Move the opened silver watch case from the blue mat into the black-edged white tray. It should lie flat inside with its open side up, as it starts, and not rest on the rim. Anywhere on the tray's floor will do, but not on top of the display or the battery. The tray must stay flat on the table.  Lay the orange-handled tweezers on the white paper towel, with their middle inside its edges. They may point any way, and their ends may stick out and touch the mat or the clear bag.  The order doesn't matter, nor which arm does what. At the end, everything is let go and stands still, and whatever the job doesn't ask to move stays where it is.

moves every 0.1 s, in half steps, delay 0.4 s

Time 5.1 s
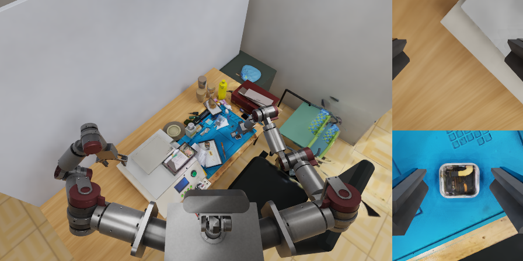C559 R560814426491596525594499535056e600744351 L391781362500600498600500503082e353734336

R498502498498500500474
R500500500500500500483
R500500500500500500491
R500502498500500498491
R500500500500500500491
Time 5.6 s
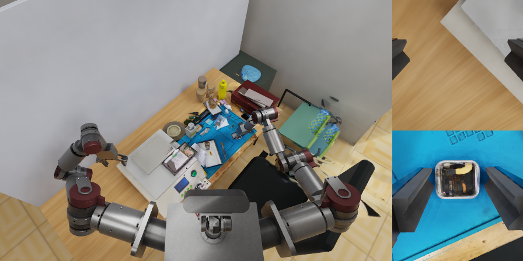C559 R561816426492597525594499535040e599745350 L391781362500600498600500503082e353734336

R500490500
R502482500
R500476500
R500476500
R500476500
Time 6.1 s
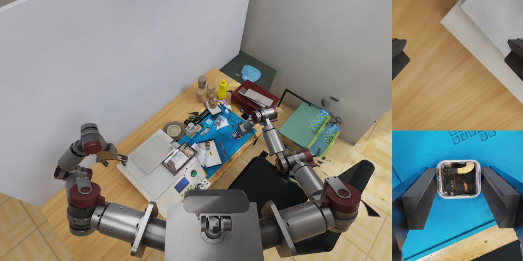C559 R560816426492597525593499536040e598744350 L391781362500600498600500503082e353734336

R498476500
R496476499e484492499
R495476497e481494498
R493488495
R497498496
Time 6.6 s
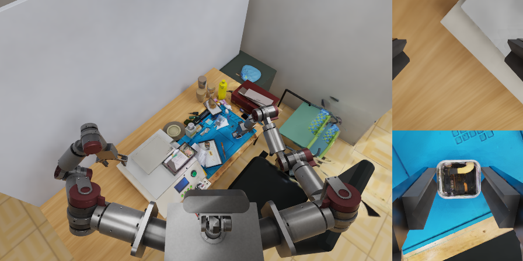C559 R560811425491597524593499536040e598743351 L391781362500600498600500503082e353734336

hold
hold
hold
R441502463500478498490e475506489
R319506370498424498490e432522457
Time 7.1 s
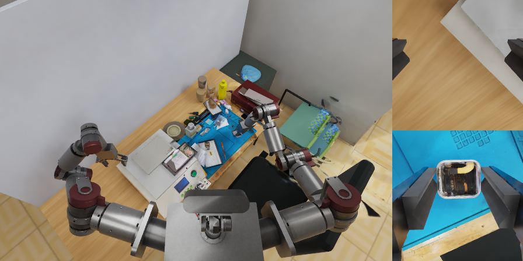C559 R560807425491597524594500535040e594743349 L391781362500600498600500503082e353734336

R237502279498384500490e401532429
R331500346498428502490e436522450
R402498394500458502490e460512465
R454498446500476500490e482506481
R476498474498490500490
hold
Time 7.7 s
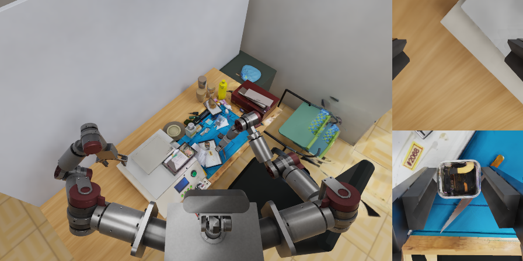C559 R522807395480597515559500581039e584746342 L391781362500600498600500503082e353734336

hold
hold
hold
R505506497
R509514494
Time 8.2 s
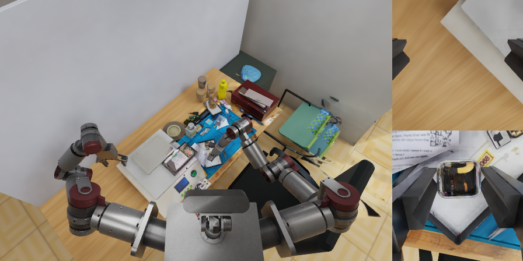C559 R516807389478597513551500586039e580748339 L391781362500600498600500503082e353734336

R509520494
R504520497
R502522498
R502522500
R502518500
R500516500
R500512500
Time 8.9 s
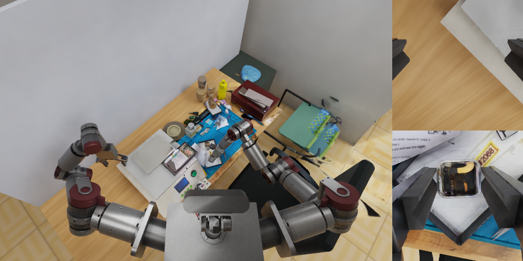C559 R517811387478597513551500586039e581750337 L391781362500600498600500503082e353734336

R502508500
R500502500500500500514
R500502500500500500514
R500500500500500500511
hold
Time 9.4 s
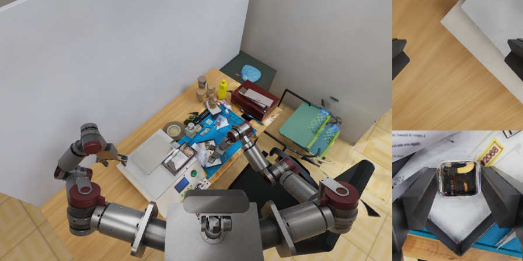C559 R517814388478597513551500586039e581751337 L391781362500600498600500503082e353734336

hold
hold
hold
R500492500
R500484500
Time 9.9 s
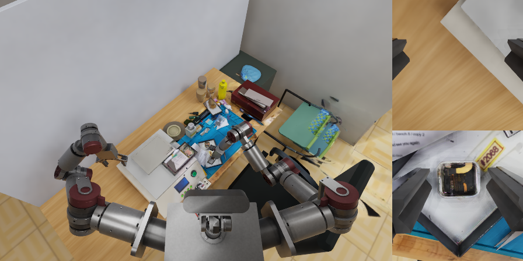C559 R517814388478597513551500586051e581751337 L391781362500600498600500503082e353734336

R500480500
R500480500
R500478500
R500478500
R498478500
R498480500
R498480500
R500478500
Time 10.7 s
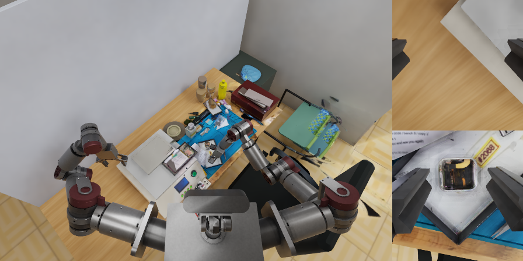C559 R518810387479597513551500586051e581749338 L391781362500600498600500503082e353734336

R500486500
R498496502
hold
hold
hold
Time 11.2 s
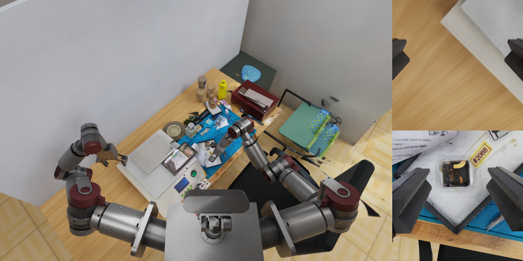C559 R518805388479597513551500586051e580748339 L391781362500600498600500503082e353734336

hold
R502500502500504500500e502504498
R510502508500516500500e502504498
R520504518500528498500e502504498
R530506526500540498500e500502498
R535506531500550498500e499502496
R542508532500556498500e499502496
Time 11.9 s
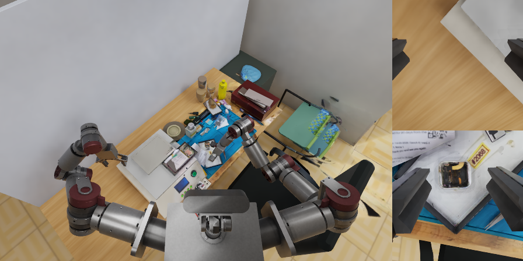C559 R519805389480597514555500583051e580747339 L391781362500600498600500503082e353734336

R543506532500558500500e499502496
R545506529502556500500e499502496
R543504528502552500500e500502498
R536502525502544500500e500500498
R528502519502534502500e500500498
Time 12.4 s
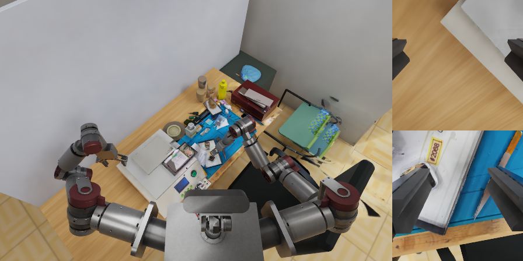C559 R529806396489597521587499549051e580748339 L391781362500600498600500503082e353734336

R516500509502520502500e500502498
R507502503500506500500e500500498
hold
hold
hold
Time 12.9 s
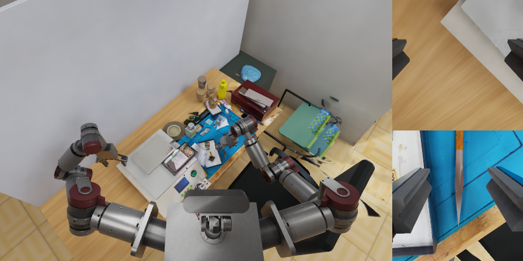C559 R537807402497597526599499516051e580748338 L391781362500600498600500503082e353734336

hold
R499506496500500500488
R498512490500500500488
R498516490500500500479
R498518492500500500486
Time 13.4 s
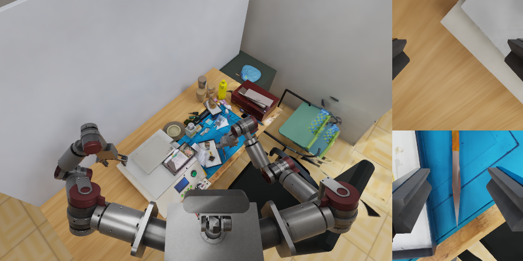C559 R537807402497597526599499515051e580749338 L391781362500600498600500503082e353734336

R499518496500500500491
R500520498
R502522498
R502522498
R502518500
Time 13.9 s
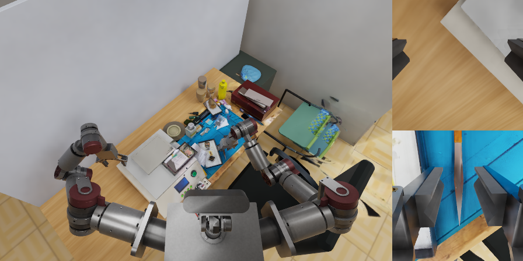C559 R536810400496597525599500515028e580750336 L391781362500600498600500503082e353734336

R500514500e511504506
R500510500e512502508
R504506501
hold
hold
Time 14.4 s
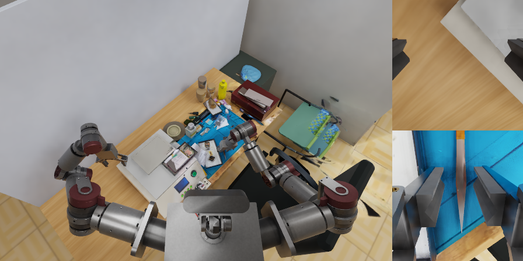C559 R536815400496597526599500515028e581752335 L391781362500600498600500503082e353734336

R500500502500500500472
R500500502500500500472
R500500500500500500484
R500502500500500500492
R500500500500500500492
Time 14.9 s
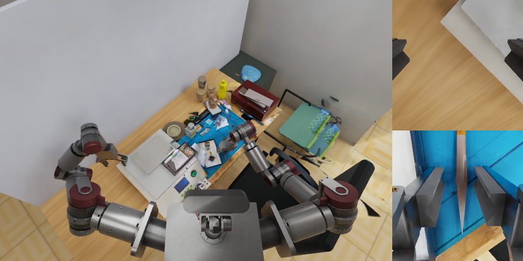C559 R536816400496597526599500515017e582752335 L391781362500600498600500503082e353734336

R500500500500500500492
R500490500
R500480500
R500478500
R500478502
R498476502
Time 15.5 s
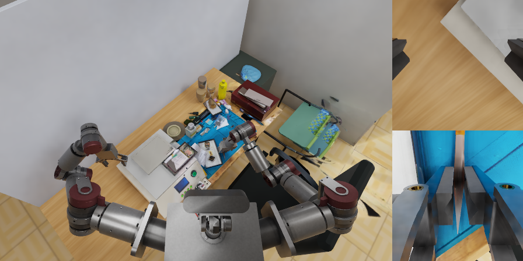C559 R536815400496597526599500515009e582752336 L391781362500600498600500503082e353734336

R498476502
R499476506
R500476508
R499484506
R500494502
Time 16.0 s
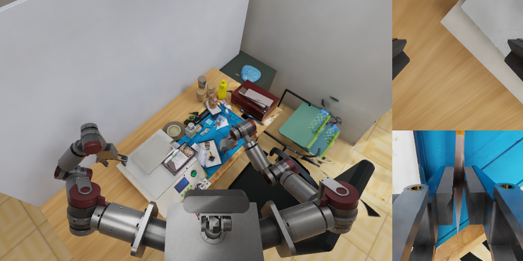C559 R537810400497597526599499515009e581750337 L391781362500600498600500503082e353734336

hold
hold
R499502504500502502492e500500500
R498502519503512505492e502500502
R500502539506524511492e503498504
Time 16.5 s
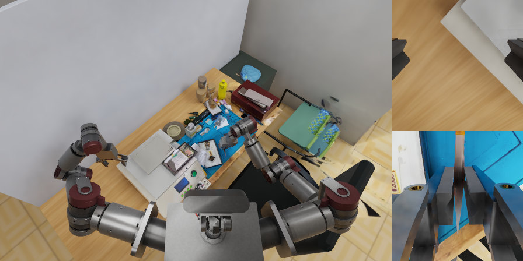C559 R536806401497596526599499515009e581748339 L391781362500600498600500503082e353734336

R500502557509534514492e505498503
R500502569510544520492e505498505
R502500579513550524492e507498505
R508498586514552526492e507498505
R510498588514552528492e508498507
R514496587512552530492e509498506
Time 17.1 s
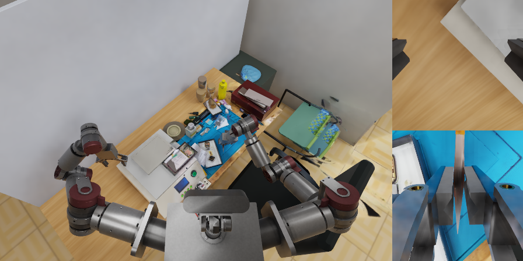C559 R535806412492594533599511491009e582748339 L391781362500600498600500503082e353734336

R517494582512550530492e508498507
R518494576512546528492e507498505
R516494566512540526492e507498505
R513494554509532523492e507498505
R512496538506524517492e505498503
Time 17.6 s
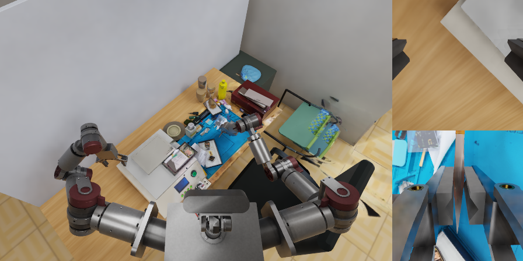C559 R538805435488586550576540449009e583747341 L391781362500600498600500503082e353734336

R509496523504514509492e502500502
R504500507e500500500
hold
hold
hold
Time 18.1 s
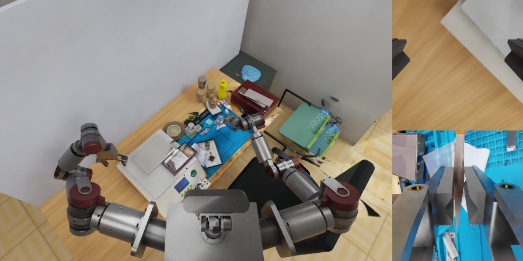C559 R541804447487580559552556435009e585747342 L391781362500600498600500503082e353734336

hold
R498506500
R500514500
R500520500
R500520500
R500520500
R500518500
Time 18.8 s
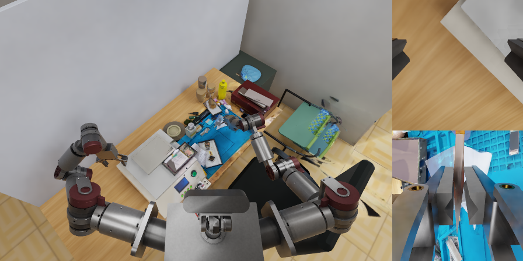C559 R541805448488580559551556435009e585747342 L391781362500600498600500503082e353734336

R500518500
R502516500
R502510500
R500506500
R500504500500500500514
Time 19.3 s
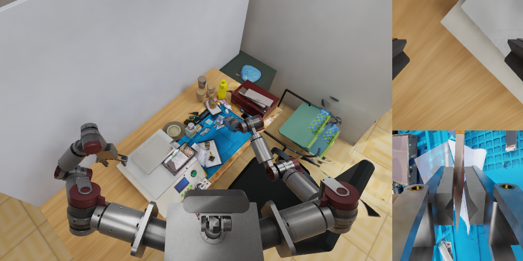C559 R541810448487580559551556435009e585748341 L391781362500600498600500503082e353734336

R500502500500500500511
R500500500500500500509
hold
hold
hold
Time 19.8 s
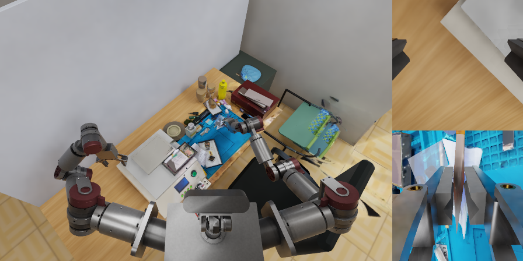C559 R541811448487580559551556435018e585748341 L391781362500600498600500503082e353734336

R500490500
R500480500
R500476500500500500511
R500474500500500500511
R500474500500500500528
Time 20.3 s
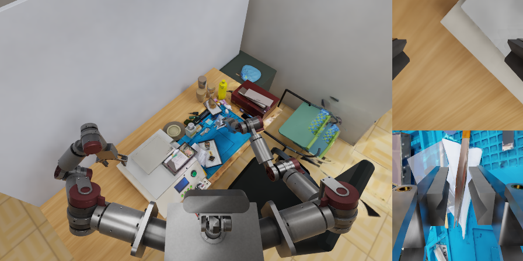C559 R541812447488580558551556434018e585748341 L391781362500600498600500503082e353734336

R498474500500500500522
R500484500500500500514
R500494500
hold
hold
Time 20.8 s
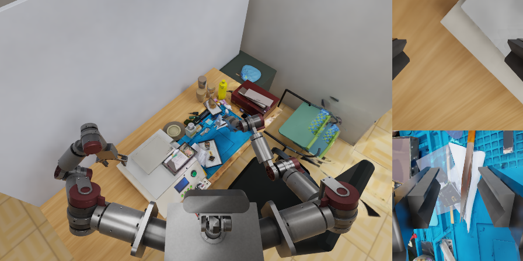C559 R541806447488580558551555434047e585748341 L391781362500600498600500503082e353734336

hold
R502494498e502502498
R507478486e503510493
R515462472e505518487
R520456461e506522482
R521456455e506524480
R519464455e506520482
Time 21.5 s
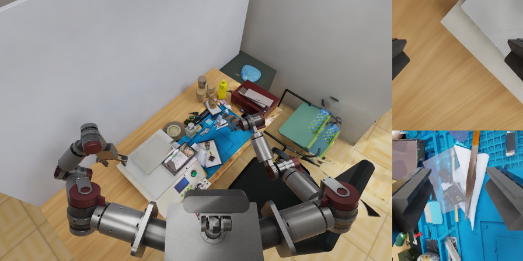C559 R542802447488580559551556435048e585748341 L391781362500600498600500503082e353734336

R514476468e505514487
R505492487e503506493
hold
hold
hold
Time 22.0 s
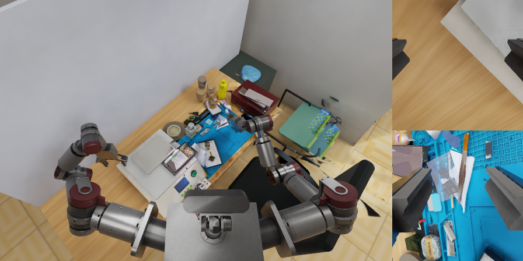C559 R547792437489580559551556434048e586752338 L391781362500600498600500503082e353734336

hold
hold
hold
hold
hold
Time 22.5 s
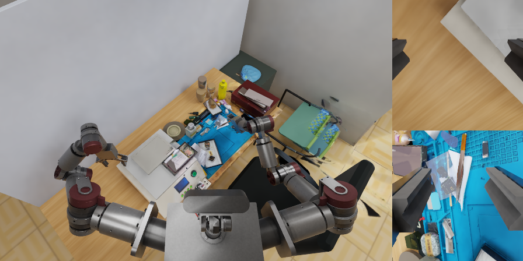C559 R547792437489580559551556434048e587753337 L391781362500600498600500503082e353734336

hold
hold
hold
hold
hold
